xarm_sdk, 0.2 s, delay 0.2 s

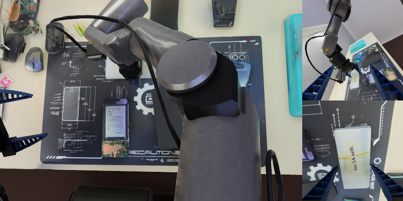R 411 -57 12, -1 0 -100, 100 3 -1, 88. L 235 118 232, 21 -98 -3, -79 -15 -60, 86. Camera 157 -198 852, 18 12 -98, 4 -99 -12
right.set_servo_cartesian([410.9, -56.6, 12.1, -179.7, -0.3, 91.5])
right.set_gripper_position(737)
left.set_servo_cartesian([234.8, 117.5, 231.8, -92.9, -53.4, -165.5])
left.set_gripper_position(726)

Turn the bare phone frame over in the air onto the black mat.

right.set_servo_cartesian([410.1, -58.6, 37.7, -179.6, -0.1, 92.3])
right.set_gripper_position(741)
left.set_servo_cartesian([234.8, 117.5, 231.8, -92.7, -53.4, -165.6])
left.set_gripper_position(738)
